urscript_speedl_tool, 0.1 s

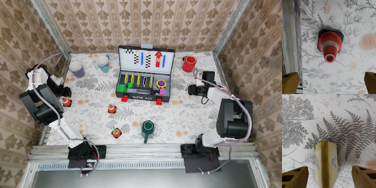R 337 841 520, -1 84 54, 100 -1 3, 51. L -478 806 449, 1 100 -1, 99 -1 15, 77. Camera 901, -1 86 51, 100 1 0

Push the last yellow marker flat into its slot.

speedl(in_tool([0.002, 0.002, 0.005, 0.00, 0.00, 0.00]), a=5) # right
rq_move(116) # right
speedl(in_tool([0.000, 0.000, 0.000, 0.00, 0.00, 0.00]), a=5) # left
rq_move(43) # left
